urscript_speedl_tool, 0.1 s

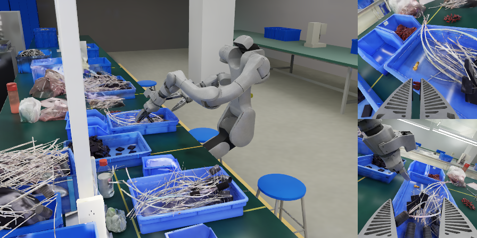R -66 649 2058, -88 39 -29, -41 -30 86, 118. L -252 710 1929, -63 74 23, 57 25 78, 18. Camera 821, 0 34 94, 100 0 0

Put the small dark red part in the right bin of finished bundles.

speedl(in_tool([0.000, 0.000, 0.000, 0.00, 0.00, 0.00]), a=5) # right
rq_move(3) # right
speedl(in_tool([0.044, 0.044, 0.087, -0.26, -0.24, 0.80]), a=5) # left
rq_move(223) # left
